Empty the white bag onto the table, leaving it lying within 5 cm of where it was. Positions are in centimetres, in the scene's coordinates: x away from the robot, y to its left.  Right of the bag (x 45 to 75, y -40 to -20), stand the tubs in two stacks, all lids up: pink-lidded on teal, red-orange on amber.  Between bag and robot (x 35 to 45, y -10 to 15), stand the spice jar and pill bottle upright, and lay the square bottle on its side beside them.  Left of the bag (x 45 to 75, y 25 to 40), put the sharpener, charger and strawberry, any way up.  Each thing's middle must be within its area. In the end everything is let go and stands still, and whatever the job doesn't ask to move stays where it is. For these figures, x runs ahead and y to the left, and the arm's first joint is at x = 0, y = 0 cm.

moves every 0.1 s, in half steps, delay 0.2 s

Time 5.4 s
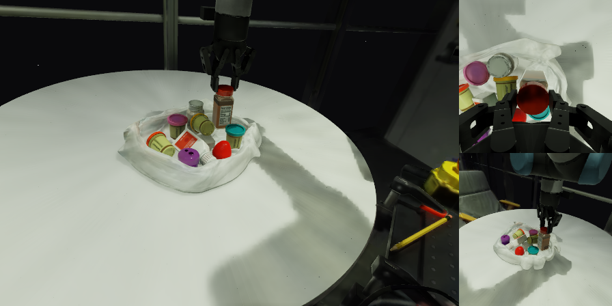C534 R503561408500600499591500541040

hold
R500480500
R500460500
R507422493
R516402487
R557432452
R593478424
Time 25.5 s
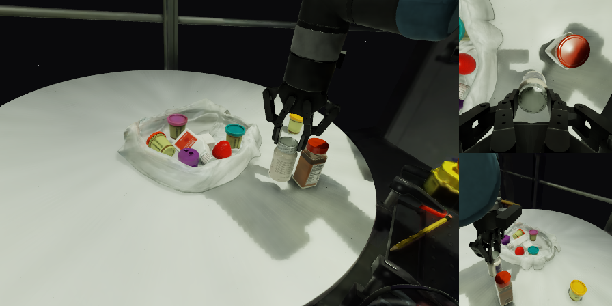C534 R536566357500600500591500459037

R502530502
R502526502
R500516502
R502510500
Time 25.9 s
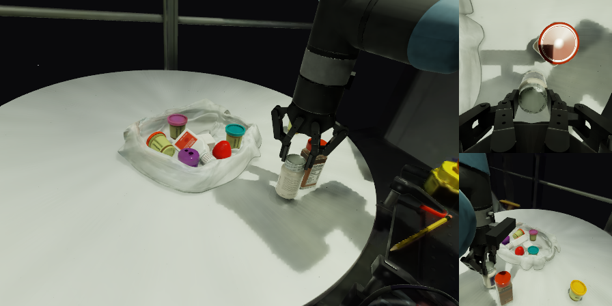C534 R540573354500600500590500456037

R502506500
R502506500
R502504502500500500521
R502504502500500500521
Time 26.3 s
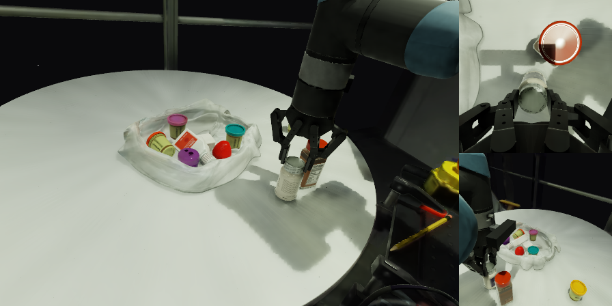C534 R540574354500600500590500456037

R502504500500500500521
R500502500500500498514
hold
hold
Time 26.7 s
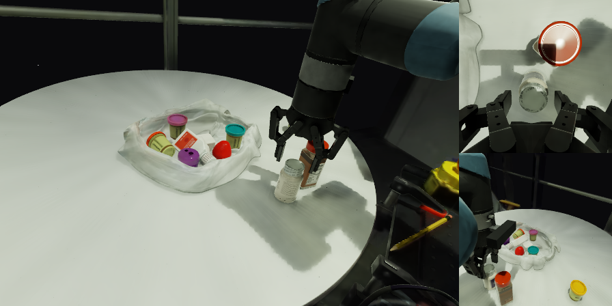C534 R540574354500600500590500456057

hold
hold
R500480502500500500506
R498460502500498500506
R483442523500474502505
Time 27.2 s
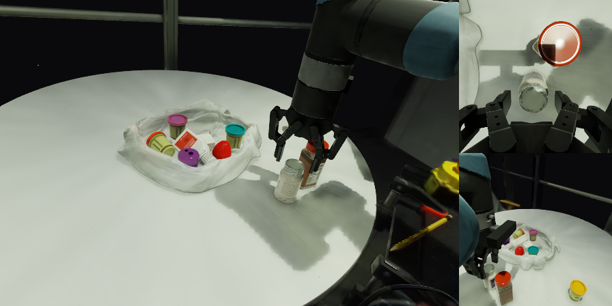C534 R540574354501600500590499456058

R469440544500450502500
R457452562500424502500
R457468562500416500500
R460486563500410500500
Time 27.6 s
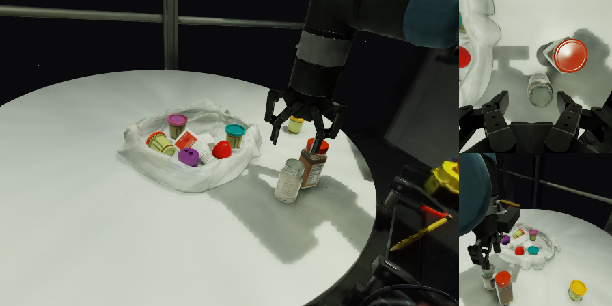C534 R537565358500600500597500474063

R460490563500410500500
R460496563500410500500
R458498564500408500500
R458502564500408500500
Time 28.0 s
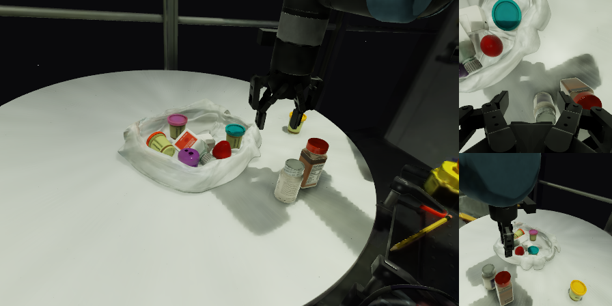C534 R529562369500600500596500529063

R460502563500410500500
R460504563500410500500
R459506561500410500500
R460512563500416500500
